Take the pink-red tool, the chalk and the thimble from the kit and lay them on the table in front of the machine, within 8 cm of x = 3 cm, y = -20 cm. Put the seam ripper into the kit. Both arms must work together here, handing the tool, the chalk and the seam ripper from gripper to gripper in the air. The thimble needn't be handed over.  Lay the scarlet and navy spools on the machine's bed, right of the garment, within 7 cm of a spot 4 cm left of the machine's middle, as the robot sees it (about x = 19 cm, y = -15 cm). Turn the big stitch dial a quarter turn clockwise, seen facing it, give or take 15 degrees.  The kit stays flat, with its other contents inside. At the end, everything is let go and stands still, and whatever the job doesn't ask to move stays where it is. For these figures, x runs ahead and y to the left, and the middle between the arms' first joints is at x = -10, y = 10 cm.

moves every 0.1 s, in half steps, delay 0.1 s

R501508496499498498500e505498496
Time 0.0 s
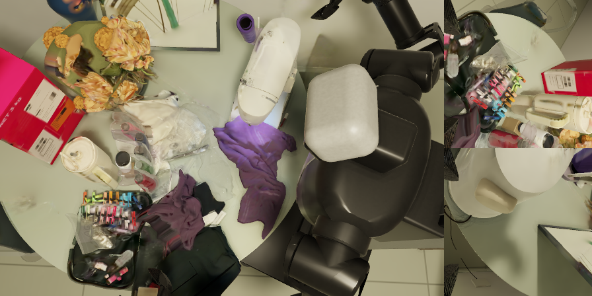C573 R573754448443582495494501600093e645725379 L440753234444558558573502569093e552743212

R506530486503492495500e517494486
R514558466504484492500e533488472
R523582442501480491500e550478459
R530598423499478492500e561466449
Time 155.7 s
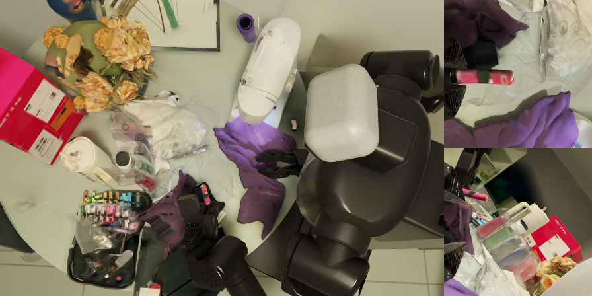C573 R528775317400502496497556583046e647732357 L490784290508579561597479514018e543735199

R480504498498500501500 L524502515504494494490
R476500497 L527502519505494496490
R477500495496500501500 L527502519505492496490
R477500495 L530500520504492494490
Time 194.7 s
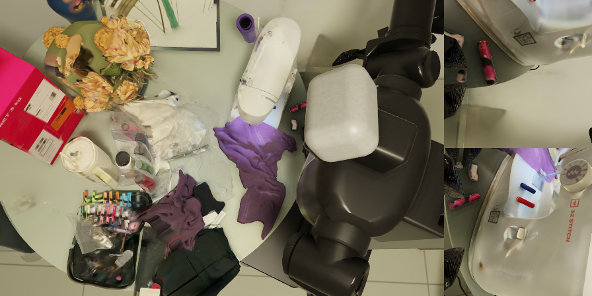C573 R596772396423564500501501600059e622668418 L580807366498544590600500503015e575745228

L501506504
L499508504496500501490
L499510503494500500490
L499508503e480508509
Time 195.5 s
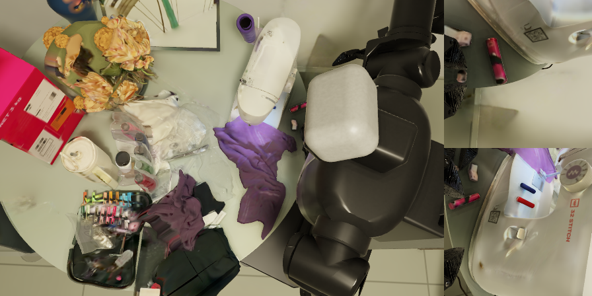C573 R596772396423564500501501600059e622668418 L581811367498550586600500503015e571746231

L501506502
L499508503e478506505
L498510501e475508506
L497508499
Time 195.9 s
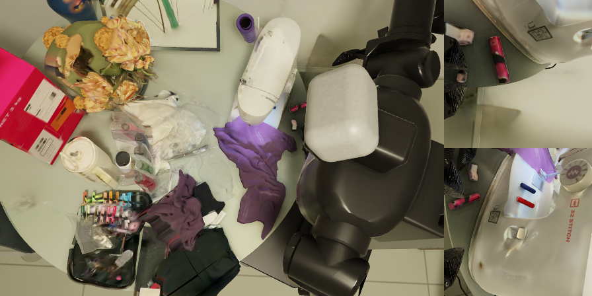C573 R596772396423564500501501600059e622668418 L581812367497550586600500503015e570747232

L501506497500502500514
L499504498500500500513
L497502499498500501511
hold
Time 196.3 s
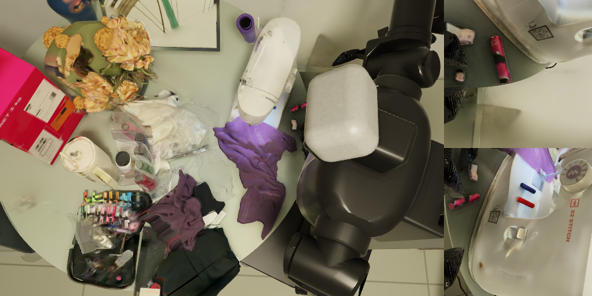C573 R596772396423564500501501600059e622668418 L581813367498551586600500502026e568747232

hold
hold
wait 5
L498476494504500499500
L495452491508500499500
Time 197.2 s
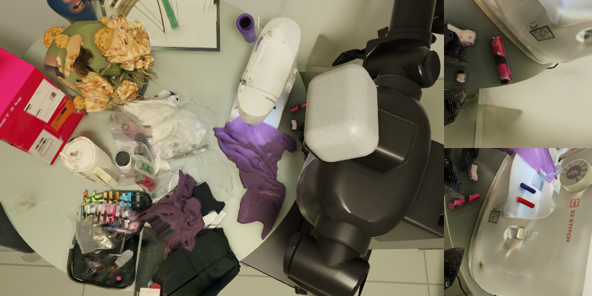C573 R596772396423564500501501600059e622668418 L580811367498550587600500502027e568747230

L496438480523500495500
L496436474535502491500
L491448465535502491500
L488448468535500491500
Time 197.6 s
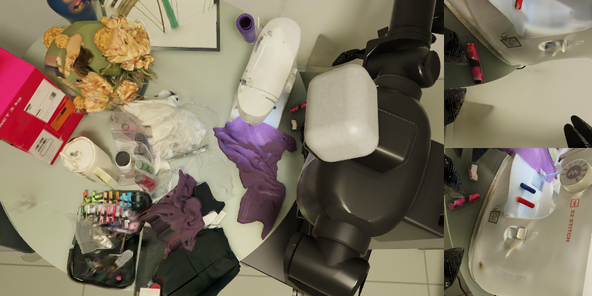C573 R596772396423564500501501600059e622668418 L579796364501529596600495501027e565746223

L493472477521500493500
L496496487508500498500
L497498497
L497504499
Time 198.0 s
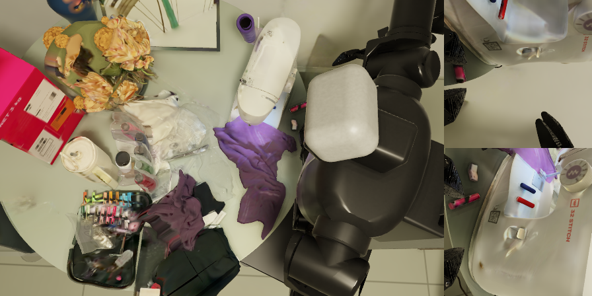C573 R596772396423564500501501600059e622668418 L578791361501518598600492500027e563745219

L499504498
hold
hold
hold
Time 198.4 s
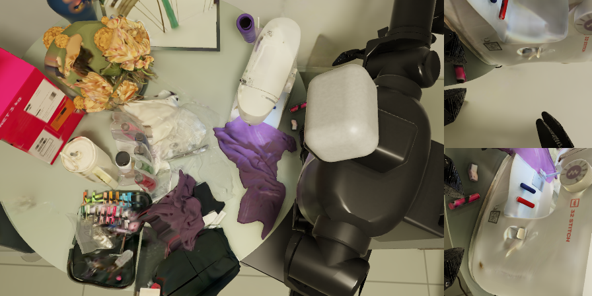C573 R596772396423564500501501600059e622668418 L578791361501519598600492500027e563745219

hold
hold
hold
hold
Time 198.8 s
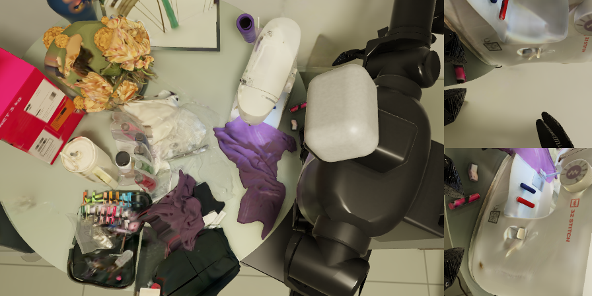C573 R596772396423564500501501600059e622668418 L578792361501519598600492500027e563745219

hold
hold
hold
hold
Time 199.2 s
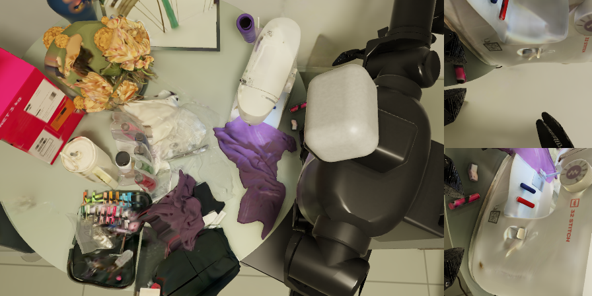C573 R596772396423564500501501600059e622668418 L578792361501519598600492500027e563745219

hold
hold
hold
hold
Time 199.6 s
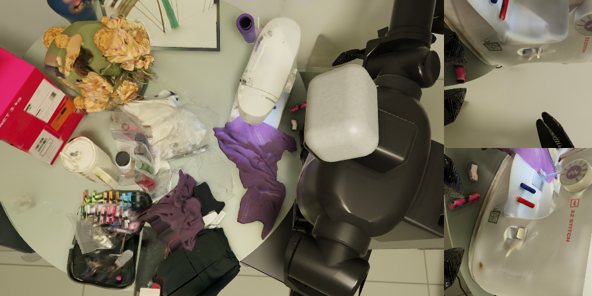C573 R596772396423564500501501600059e622668418 L578792361501519598600492500027e563745219

done
